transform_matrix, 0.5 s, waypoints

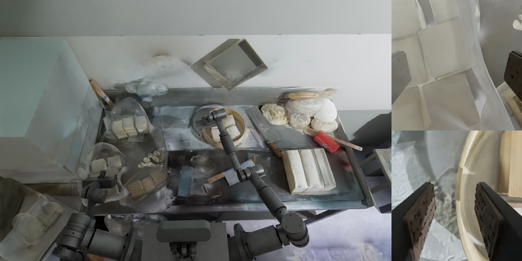R 728 -110 94, 36 7 -93, 19 -98 0, 32. L 365 454 148, 54 2 -84, 2 -100 -1, 78. Camera -99 -24 1400, 52 -2 -85, -2 -100 1
right matrix: 0.913 0.194 0.359 0.728 0.180 -0.981 0.071 -0.110 0.366 -0.001 -0.931 0.094; gripper: 0.032
left matrix: 0.838 0.025 0.544 0.365 0.014 -1.000 0.023 0.454 0.545 -0.012 -0.838 0.148; gripper: 0.078

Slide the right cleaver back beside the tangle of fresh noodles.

right matrix: 0.904 0.195 0.380 0.726 0.174 -0.981 0.090 -0.110 0.390 -0.015 -0.921 0.152; gripper: 0.031
left matrix: 0.838 0.024 0.545 0.365 0.014 -1.000 0.023 0.454 0.545 -0.011 -0.838 0.148
